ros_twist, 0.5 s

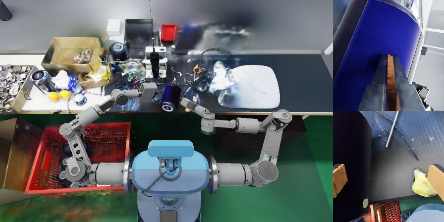R 461 -107 77, 65 29 -70, -19 -84 -51, 68. L 522 50 105, 34 -83 -44, 24 -38 89, 0. Camera -165 10 1145, 47 1 -88, 1 -100 -1

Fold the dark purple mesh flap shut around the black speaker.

right_twist: {linear: {x: 0.001, y: 0.003, z: -0.008}, angular: {x: 0.00, y: 0.00, z: 0.00}}
right_gripper: {position: 0.068}
left_twist: {linear: {x: 0.000, y: 0.000, z: 0.000}, angular: {x: 0.00, y: 0.00, z: 0.00}}
left_gripper: {position: 0.000}
